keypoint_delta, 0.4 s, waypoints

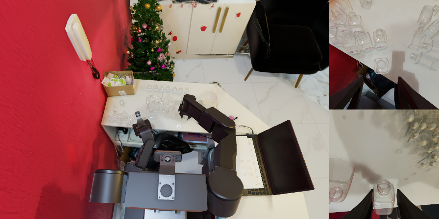R 144 1190 592, -7 97 -24, 96 0 -28, 33. L -140 1133 517, -27 74 62, 92 0 40, 50. Camera 1211, 1 88 48, 100 -1 0

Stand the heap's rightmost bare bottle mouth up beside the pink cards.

R495501501510500496493500502 L500500500504500502496500498
